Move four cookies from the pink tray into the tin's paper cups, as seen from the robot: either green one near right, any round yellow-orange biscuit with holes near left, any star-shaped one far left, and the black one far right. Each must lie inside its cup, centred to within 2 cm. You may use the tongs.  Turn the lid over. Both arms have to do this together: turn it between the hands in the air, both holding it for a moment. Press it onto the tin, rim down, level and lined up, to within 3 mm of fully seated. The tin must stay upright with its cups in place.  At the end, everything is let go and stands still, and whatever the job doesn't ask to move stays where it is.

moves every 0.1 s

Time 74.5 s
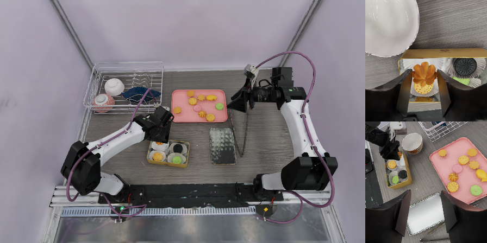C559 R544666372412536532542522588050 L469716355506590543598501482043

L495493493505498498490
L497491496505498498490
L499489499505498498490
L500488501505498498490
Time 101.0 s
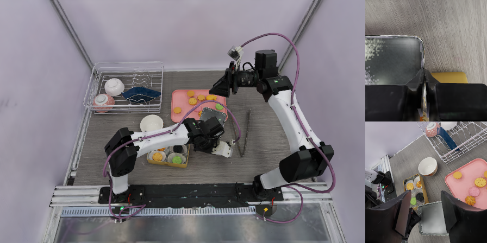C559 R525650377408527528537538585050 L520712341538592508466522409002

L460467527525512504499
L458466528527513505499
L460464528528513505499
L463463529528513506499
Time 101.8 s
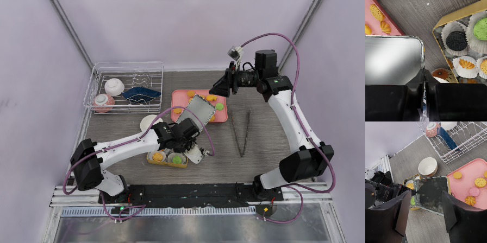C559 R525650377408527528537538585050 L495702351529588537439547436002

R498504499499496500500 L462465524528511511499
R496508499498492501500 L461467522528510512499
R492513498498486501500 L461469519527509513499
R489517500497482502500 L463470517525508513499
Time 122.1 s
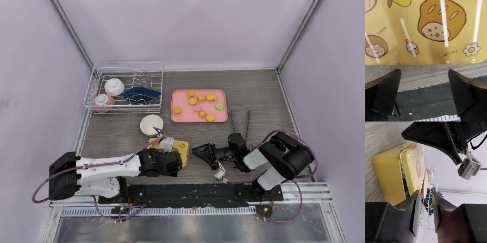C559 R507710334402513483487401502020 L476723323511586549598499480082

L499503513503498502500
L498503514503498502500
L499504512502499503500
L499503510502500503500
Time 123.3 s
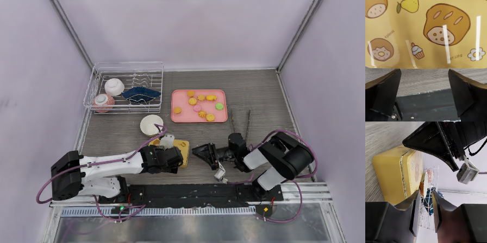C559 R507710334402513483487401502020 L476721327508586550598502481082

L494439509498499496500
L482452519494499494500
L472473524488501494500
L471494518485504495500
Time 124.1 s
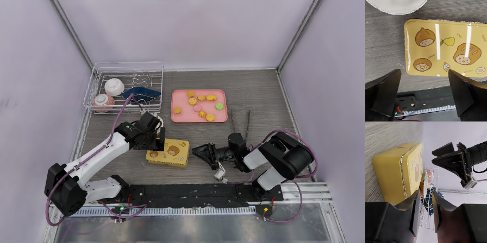C559 R507710334402513483487401502020 L462711342513593536599490491082

L506493510494510490500
L509494508496509491500
L510497506498507492500
L508499508498505492500
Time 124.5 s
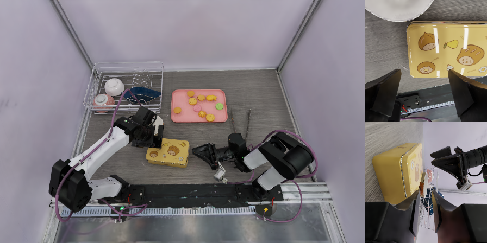C559 R507710334402513483487401502020 L461712344517594529598486487082

L507499509499504492500
L507499508499504492500
L507500507499504493500
L507502506499503493500
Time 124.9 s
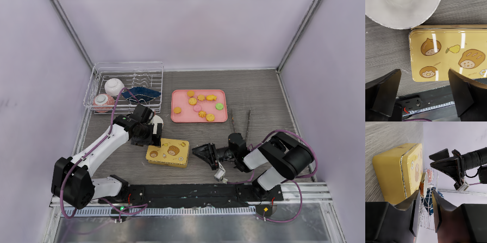C559 R507710334402513483487401502020 L460713347520594528598483487082

L507501505499503494500
L508500503499503494500
L508499501499503495500
L509498500499502495500
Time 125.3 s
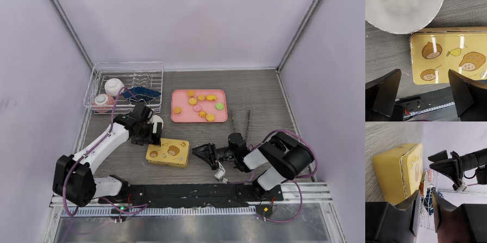C559 R507710334402513483487401502020 L460714348521594527597482486082

L508498499499502495500
L508498499499502495500
L508498499499502495500
L507498499500502496500
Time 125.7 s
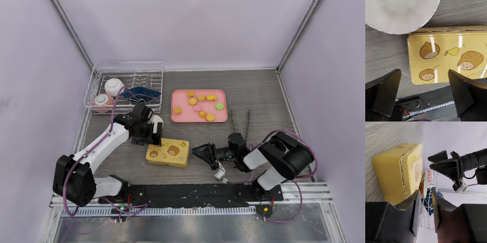C559 R507710334402513483487401502020 L461714348524594526597480485082

L505498500
L503499500
hold
hold
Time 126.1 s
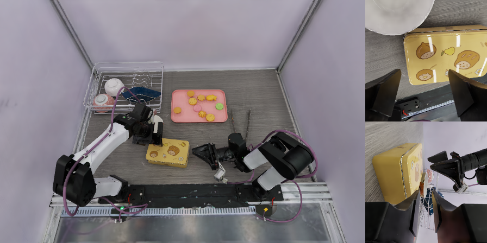C559 R507710334402513483487401502020 L462713348526593526596478484082

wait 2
L502507501
L504514502500502501500
L504519502
L501523500
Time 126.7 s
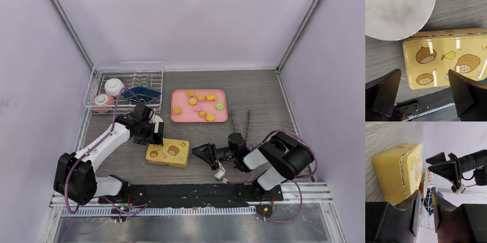C559 R507710334402513483487401502020 L462716349526593526596478484082

L501518498
L501512499
L501507500
L501506499
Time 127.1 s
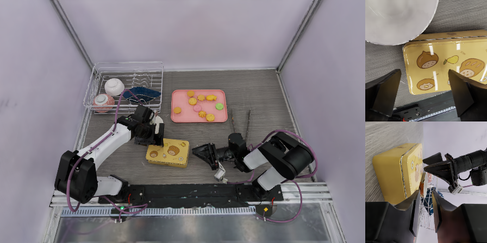C559 R507710334402513483487401502020 L463718350526593527596477484082

L500506497
L499506496
L501507495
L504506495
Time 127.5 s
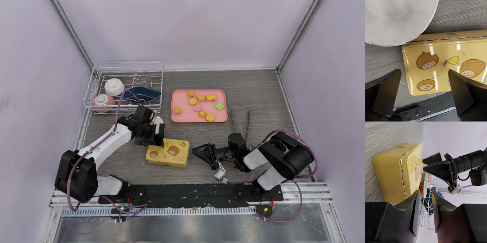C559 R507710334402513483487401502020 L463719349526593526596478483082

L506504496
L507501498
L506501499
L506501500
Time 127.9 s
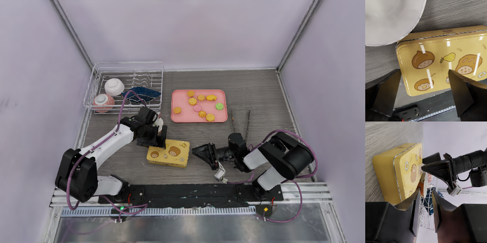C559 R507710334402513483487401502020 L465720348527593525595478480082

L504500501500497500500
L502500502500497500500
L499504501500497500500
L498510500500497500500
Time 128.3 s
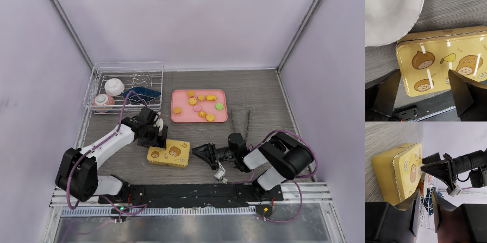C559 R507710334402513483487401502020 L466721348527593525596478480082

L497513500500497500500
L496514499500497500500
L497508501500497500500
L497506500
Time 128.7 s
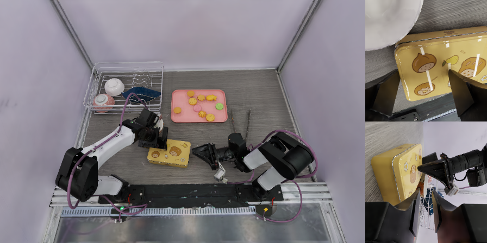C559 R507710334402513483487401502020 L466723347528593525595476480082

L496506499499497502500
L495506498499497502500
L493493500499497502500
L491481502499497502500
L484464503499497502500
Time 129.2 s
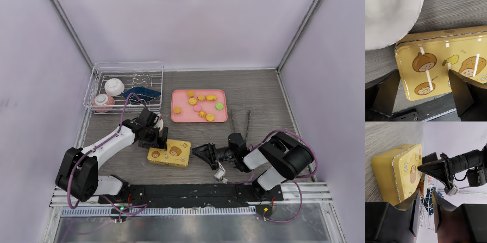C559 R507710334402513483486401502020 L466722347528593524595477481083

L477448505
L476443507
L476447502
L484465494
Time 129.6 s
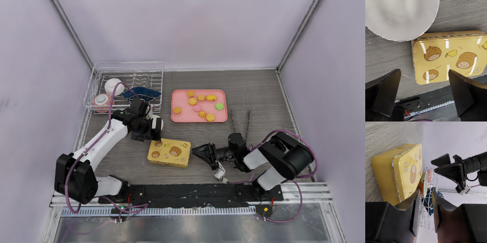C559 R507710334402513483486401502020 L459709352525593528596478485083

L491479490498503500500
L497487491498503500500
L499487494
L500486497
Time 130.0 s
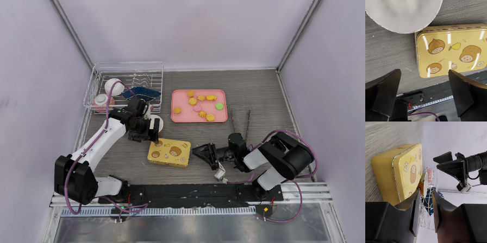C559 R507710334402513483486401502020 L458708349524594524597480484083

L500486499
L501487500
L501490501
L500495500
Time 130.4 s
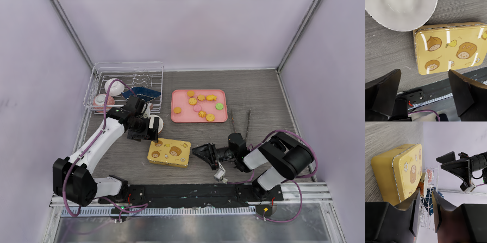C559 R507710334402513483486401502020 L458705349526593525596478482083

hold
hold
hold
hold
